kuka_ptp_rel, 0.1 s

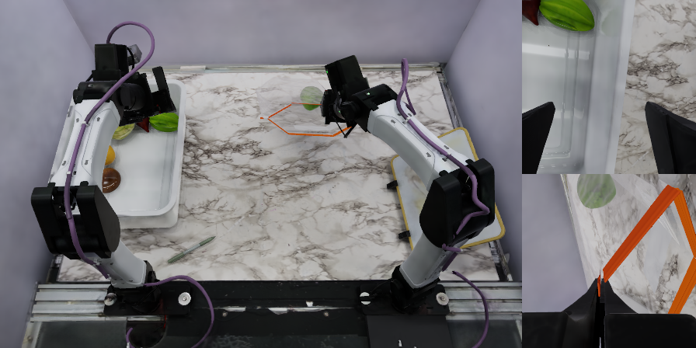R joints 25 97 85 -41 19 113, 430 -135 216, 65 -5 -76, -76 6 -65, 2. L joints 2 91 86 -44 8 -15, 407 290 230, 65 -11 -75, 13 -96 26, 89. Camera -195 16 970, 50 2 -87, 0 -100 -2

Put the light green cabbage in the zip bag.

R: GRIP(0.0)
L: PTP_REL {A1 2.18, A2 2.69, A3 3.29, A4 -2.19, A5 -0.36, A6 7.07}
L: GRIP(90.4)
